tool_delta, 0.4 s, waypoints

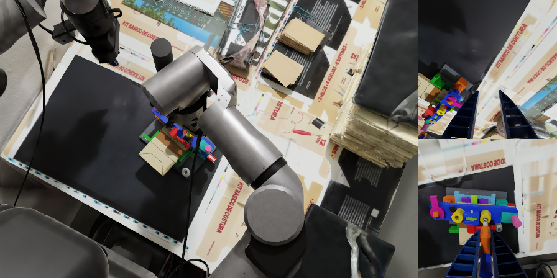R -54 788 203, -1 100 -1, 81 1 -59, 17. L -240 783 395, 6 100 -7, -6 7 100, 32. Camera 971, 0 98 22, 100 0 0

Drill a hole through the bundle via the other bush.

R500500515500500500485 L500500500500500500499
